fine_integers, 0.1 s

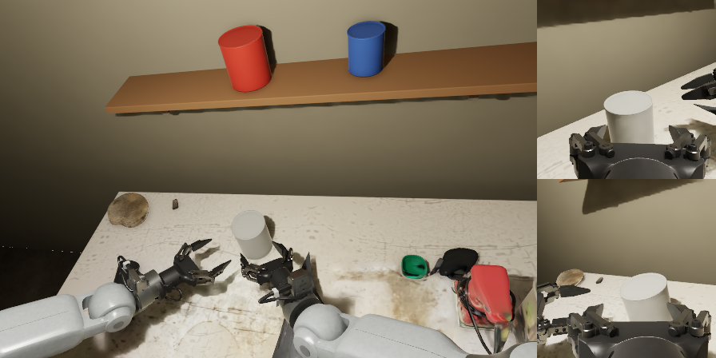R 579 54 145, 71 64 -31, 59 -77 -25, 89. L 575 164 128, 76 -57 -32, -62 -78 -9, 89. Camera 157 -210 894, 64 27 -72, 18 -96 -20
57876,5433,14493,-21061,-5053,-13833,8940,57528,16358,12792,21656,-8319,16061,8940

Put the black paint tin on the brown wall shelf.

56951,5697,12758,-21139,-4989,-13688,8940,56761,16447,11229,21714,-8281,16032,8940
